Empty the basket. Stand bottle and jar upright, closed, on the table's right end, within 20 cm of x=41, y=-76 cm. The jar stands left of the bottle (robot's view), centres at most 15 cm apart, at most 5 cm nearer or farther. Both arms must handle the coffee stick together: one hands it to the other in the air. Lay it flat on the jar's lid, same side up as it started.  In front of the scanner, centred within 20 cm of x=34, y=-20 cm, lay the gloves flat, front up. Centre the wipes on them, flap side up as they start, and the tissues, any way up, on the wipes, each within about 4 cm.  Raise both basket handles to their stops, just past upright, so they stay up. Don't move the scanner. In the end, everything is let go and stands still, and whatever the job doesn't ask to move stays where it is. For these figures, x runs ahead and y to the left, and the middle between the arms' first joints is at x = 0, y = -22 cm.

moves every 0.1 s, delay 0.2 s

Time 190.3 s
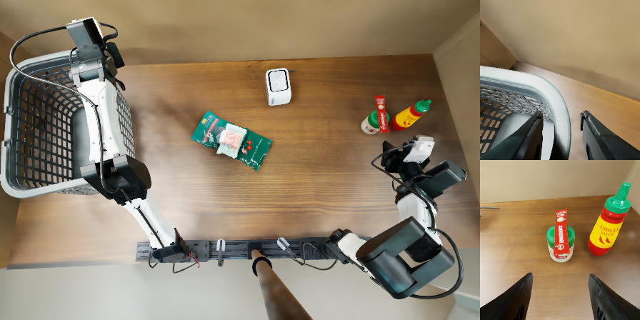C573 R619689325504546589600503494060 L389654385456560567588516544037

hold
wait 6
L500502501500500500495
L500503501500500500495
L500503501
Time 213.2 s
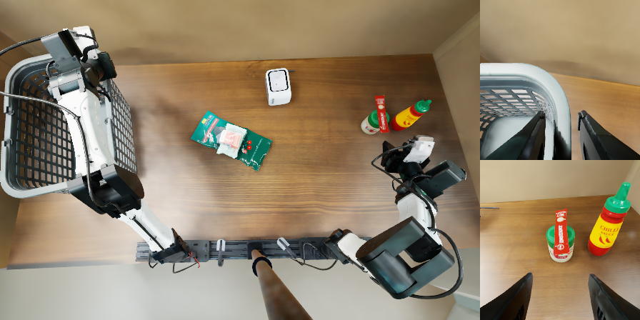C573 R619689325504546589600503494061 L391654379482563575598504520032

hold
hold
hold
hold
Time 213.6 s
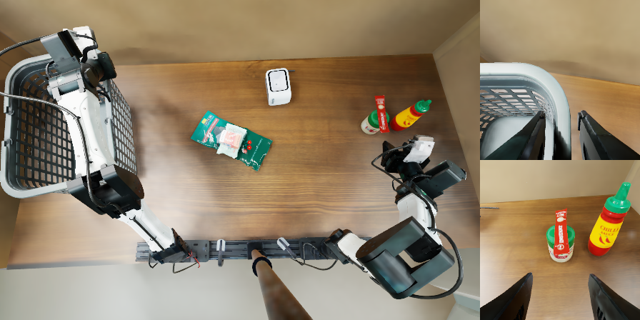C573 R619689325504546589600503494061 L391654379482563575598504520032

L500501500499499500495
L500501500499499500495
L500500500500499501492
L499499501500499501492
L499499501500499501492
L500499501500500501492
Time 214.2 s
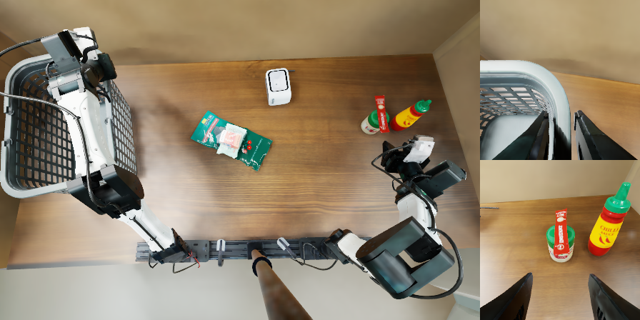C573 R619689325504546589600503494061 L391654378482564575598504520023

L500498501500500500492
L500498501500500501493
L500498501501500501495
L500498501501500501495
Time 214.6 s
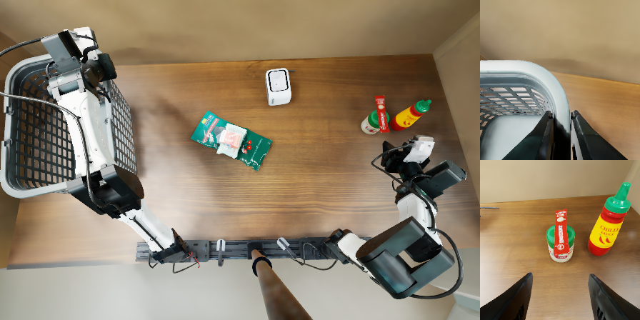C573 R619689325504546589600503494061 L391654378482564575598504520016

L500499501500500500506
hold
L500498501
hold
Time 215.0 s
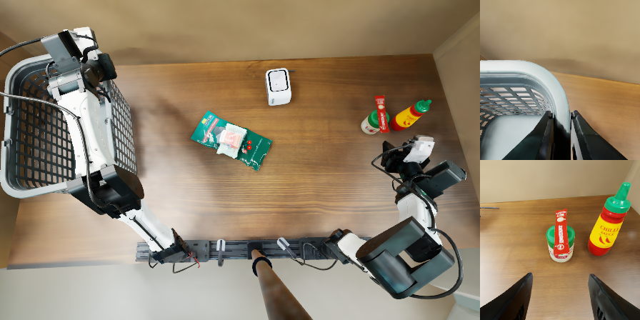C573 R619689325504546589600503494061 L391654378482564575598504520016

L500498501
L499498501
L499498502
L499499502
L499499502
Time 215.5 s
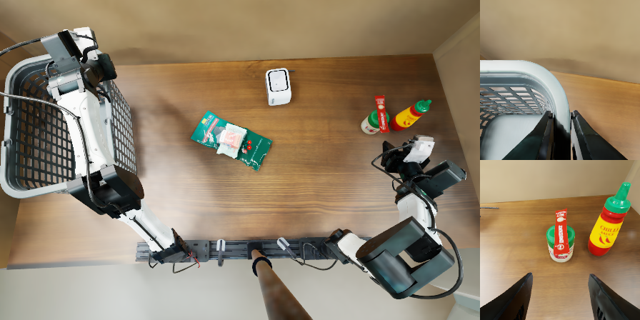C573 R619689325504546589600503494061 L391654378483564575598504520016

L499500502
L499500502
L499500502
L500501502
L500501502
L500501502
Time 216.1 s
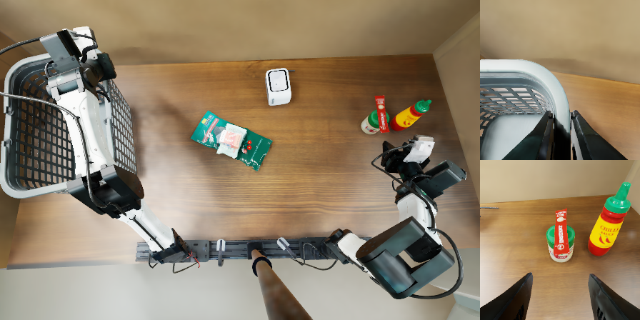C573 R619689325504546589600503494061 L391654378482564575598504520016

hold
hold
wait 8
L500499499503500501500
L500497499505500501500
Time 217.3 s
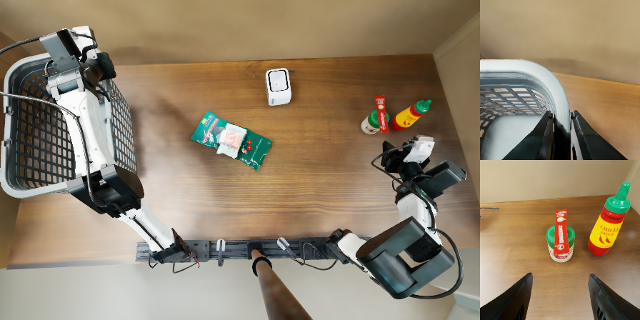C573 R619689325504546589600503494061 L391654378482564575598504520016

L502499496505500501500
L505499490504501500500
L506497489505501500500
L506497488505501500500
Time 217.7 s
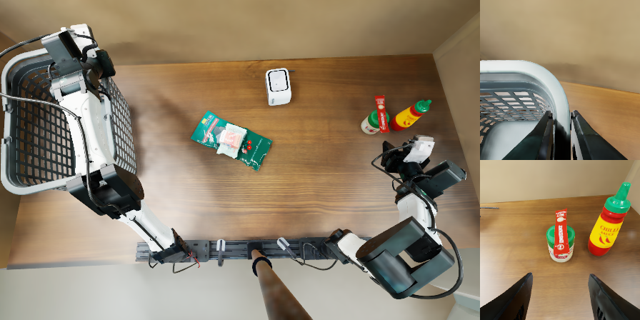C573 R619689325504546589600503494061 L389652381479557579597505522016

L506496488505501500500
L506496488505501500500
L506495488506502499500
L506494487506502499500
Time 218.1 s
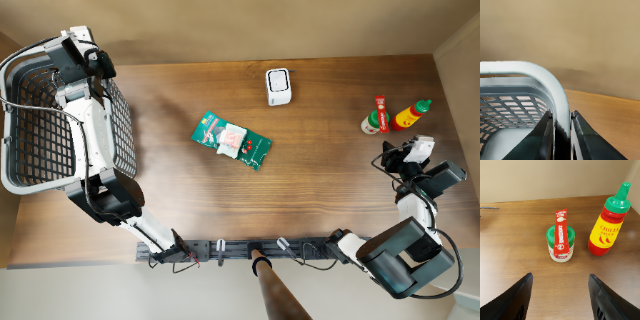C573 R619689325504546589600503494061 L389651381477549584597506523016

L506494487506502499500
L506494487507502499500
L506493486507502499500
L507493486508502499500
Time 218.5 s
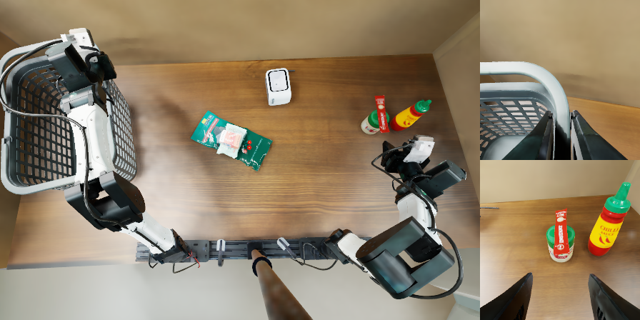C573 R619689325504546589600503494061 L389649380476542588597507523016

L507493486508502499500
L507494485507502499500
L507494485506502499500
L507494485506502499500
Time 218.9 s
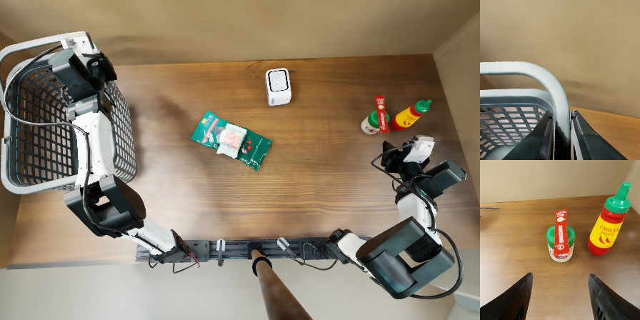C573 R619689325504546589600503494061 L389647380475532591597507524016

L507494485507502499500
L507494485507502499500
L506494485507502499500
L507494485506503499500
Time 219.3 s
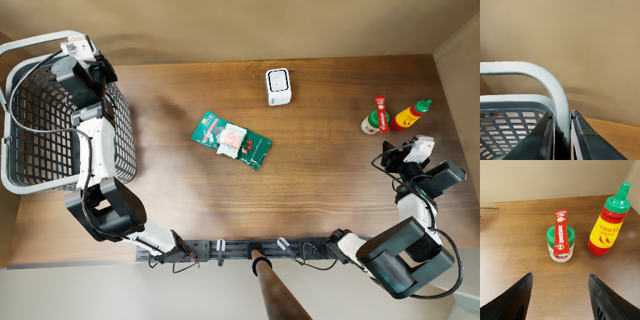C573 R619689325504546589600503494061 L390645379474523594597507525016

L507494485506503499500
L507494485507503499500
L507495486505503498500
L506498487502503497500
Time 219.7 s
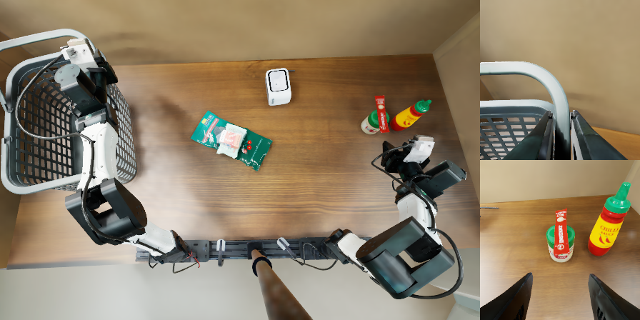C573 R619689325504546589600503494061 L390643378474514596596507525016

L506499488500503497500
L506498488500503497500
L506498488500502497500
L506498488500502497500
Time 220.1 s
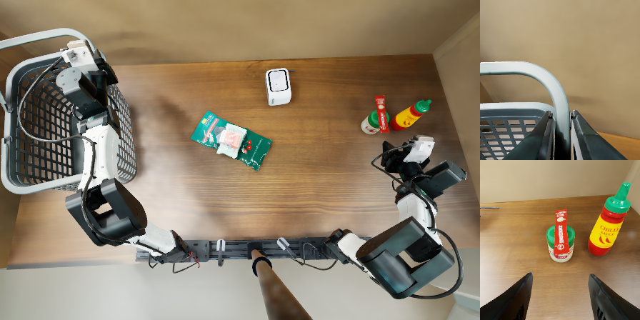C573 R619689325504546589600503494061 L390643378474511596597506525016

L503498490
L500498493
L497499495
L496499497
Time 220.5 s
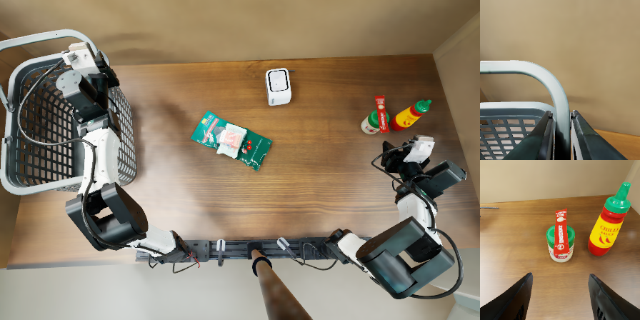C573 R619689325504546589600503494061 L392642375478511597597505522016

L496499498
L497500499
L497500499
L497500499
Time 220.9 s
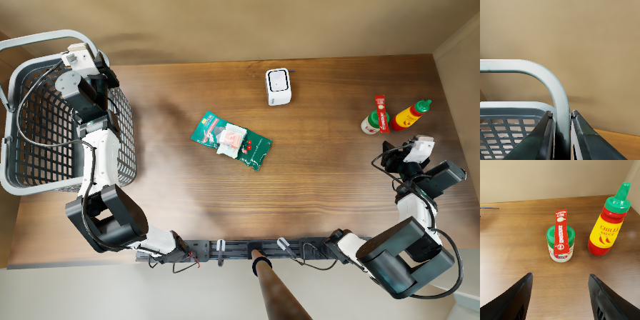C573 R619689325504546589600503494061 L393642375478511597598503522016

L497500499
L497500499
L497500499
L497500499
L497501499
L498501500
L498501500
L498501500
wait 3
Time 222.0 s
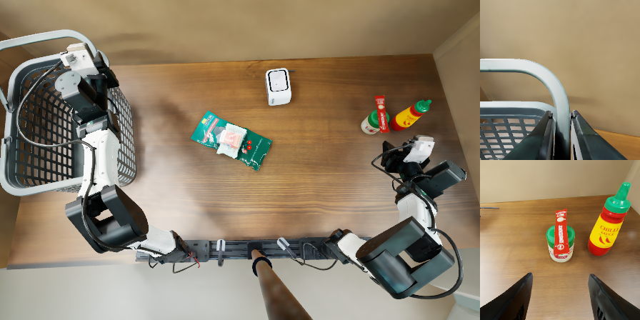C573 R619689325504546589600503494061 L392642375477511597597503523016

L499501500500500501540
L500501500500500501540
L502502501499502500537
L509504505499504500517
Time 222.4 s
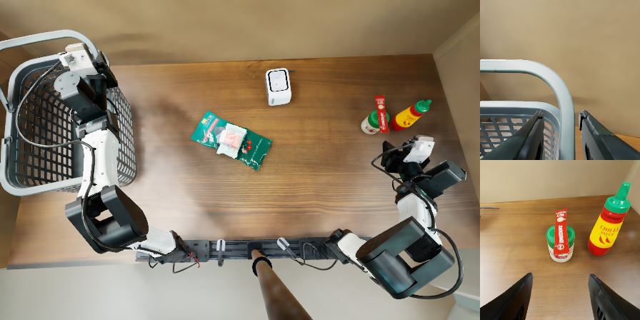C573 R619689325504546589600503494061 L390641373474510596596504526055

L509505505499504500508
L509505505499504500500
L508505505499504500500
L506505504499503500500
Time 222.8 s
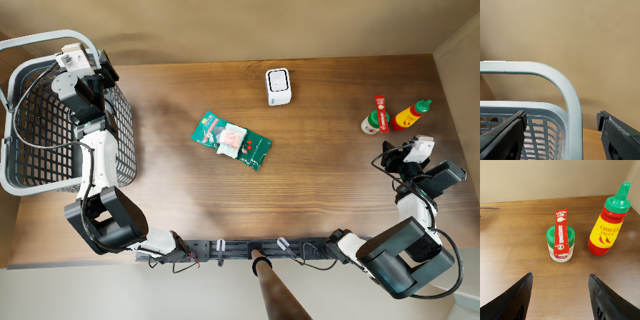C573 R619689325504546589600503494061 L389641373473510596596504526071

L504505506494497505500
L502505509490491509500
L500499512488486514500
L493491513489482518500
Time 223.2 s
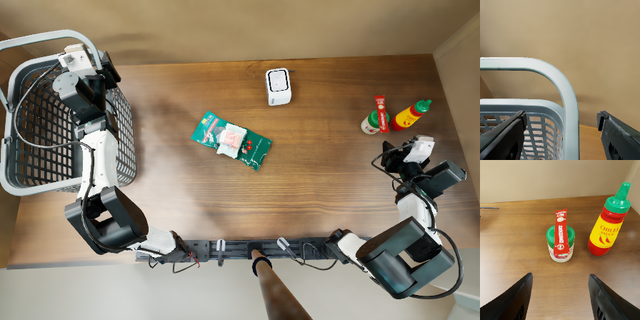C573 R619689325504546589600503494061 L391643374474515596597506525071

L486496512488479519500
L484503511486478518500
L482504509485478518500
L481502507486477518500
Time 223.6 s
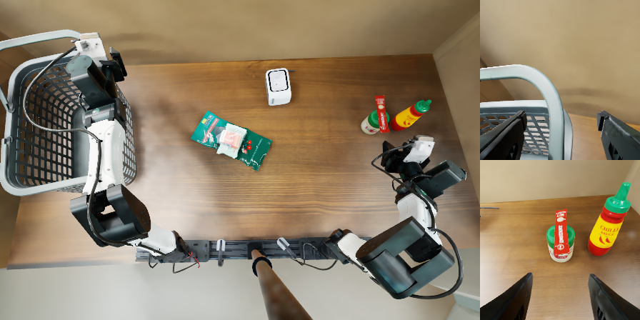C573 R619689325504546589600503494061 L393642377460522589591524535071

L480498504486477519500
L479497502486477519500
L479497500485478519500
L479497499485478518500
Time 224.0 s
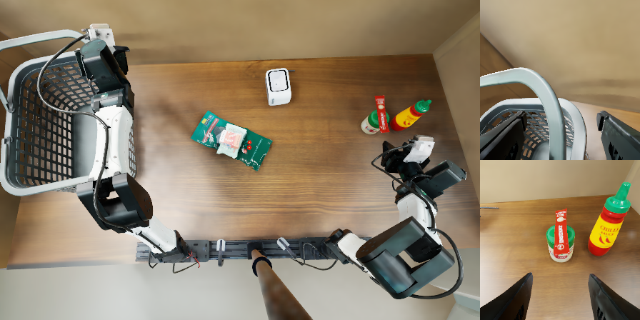C573 R619689325504546589600503494061 L390643381439526575576547545071

L481496498485478518500
L483495497485478518500
L485494494488482514500
L486492491490486511500
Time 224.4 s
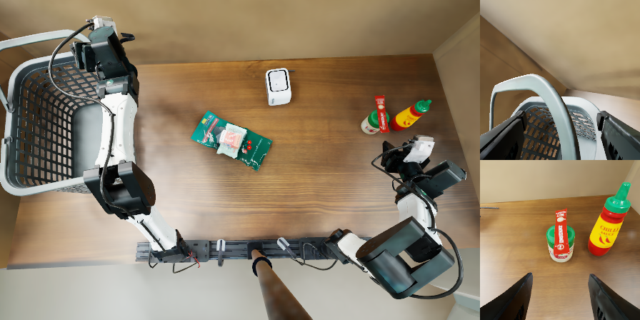C573 R619689325504546589600503494061 L386641381424524561559564549071

L489488487498488505500
L493484486505489501500
L497480482512489497500
L499472478520488494500
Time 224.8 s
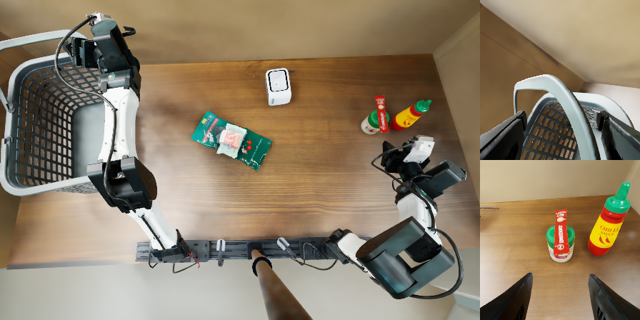C573 R619689325504546589600503494061 L383639379415521549547573550071

L502465470525486492500
L506458463529486491500
L507458457531485491500
L506461452532484491500
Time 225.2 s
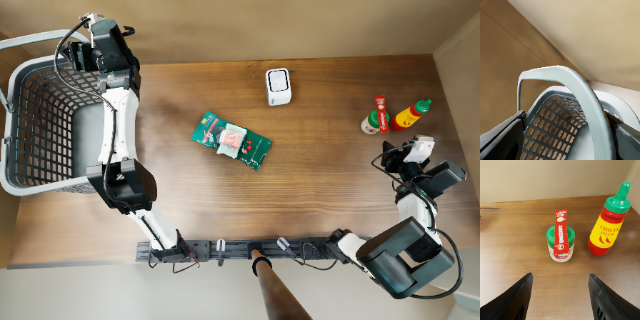C573 R619689325504546589600503494061 L383637375413520544546564561071

L505468450530484491500
L504476453527485492500
L503482458523486494500
L502487464519488495500
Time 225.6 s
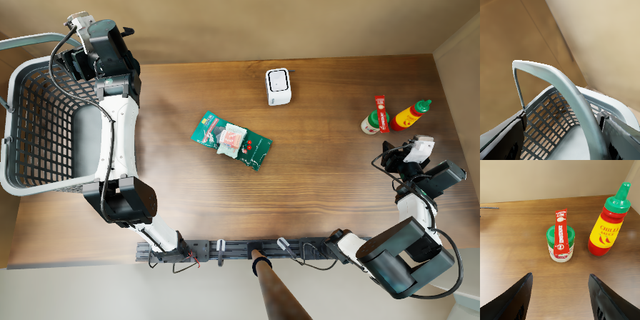C573 R619689325504546589600503494061 L386628364410517540544542580072

L501491469516489496500
L501492473514490497500
L500492476512491497500
L500492477510492498500
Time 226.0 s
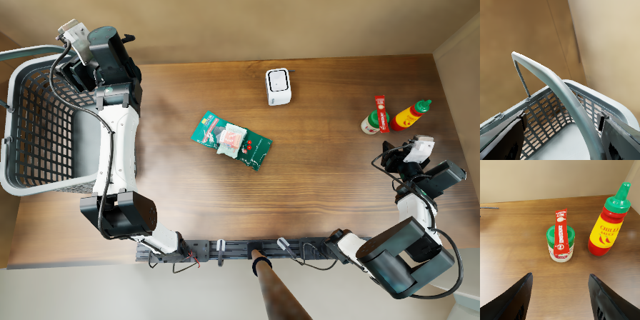C573 R619689325504546589600503494061 L387626356408516536539526588072

L501492478509493498500
L501492478509493499500
L501492479509493499500
L500493482507493499500
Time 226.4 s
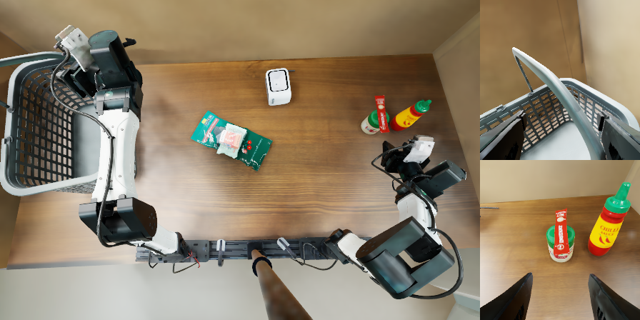C573 R619689325504546589600503494061 L388626353408517534537519591072

L499493486506494500500
L499494488504494500500
L499494489503495500500
L499493489503495501500
